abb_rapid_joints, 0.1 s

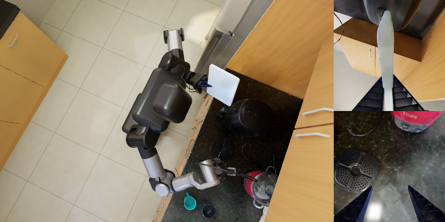R joints -57 -50 19 -105 -60 98 -66, 484 -196 130, 45 18 -87, 37 -93 0, 75. L joints 32 62 -41 -126 45 -79 -68, 228 253 217, 86 -18 49, 30 94 -18, 14. Camera 129 -209 1353, -8 17 -98, 91 41 0
T_ROB_R: MoveAbsJ [-56.6,-50.4,19.0,-105.2,-59.9,97.8,-66.5], vmax, fine, tool0;
T_ROB_R: g_MoveTo 74.7;
T_ROB_L: MoveAbsJ [32.5,61.8,-40.5,-126.0,45.0,-79.3,-68.2], vmax, fine, tool0;
T_ROB_L: g_MoveTo 14.1;

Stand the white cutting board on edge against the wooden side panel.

T_ROB_L: MoveAbsJ [32.4,61.6,-40.5,-125.6,45.2,-79.4,-68.3], vmax, fine, tool0;
T_ROB_L: g_MoveTo 0.0;
